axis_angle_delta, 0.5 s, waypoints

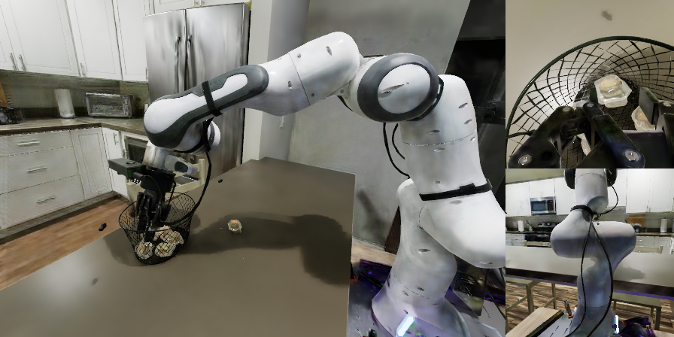R 642 279 59, -1 39 -92, 95 -28 -13, 49. Camera 223 559 408, 40 -85 -34, -89 -44 7

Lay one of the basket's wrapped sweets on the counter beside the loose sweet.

position: -0.3 0.6 -2.6; rotation: 0.56 -0.39 0.73 1.1; gripper: 4.9
